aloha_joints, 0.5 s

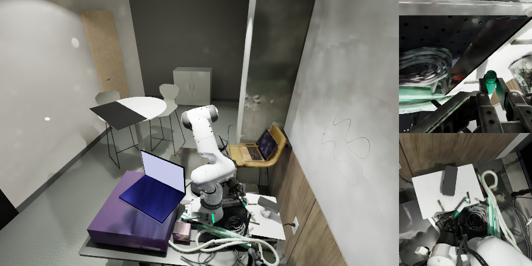R joints -55 -34 152 -161 147 209 13, 187 66 115, 56 -47 -69, 80 53 29, 17. Camera 26 -770 1091, -11 85 -51, 99 13 0
[-0.966, -0.594, 2.645, -2.806, 2.573, 3.649, 0.224, 0.20]

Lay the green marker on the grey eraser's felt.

[-0.575, -0.313, 1.848, -2.931, 2.282, 3.739, -0.284, 0.00]
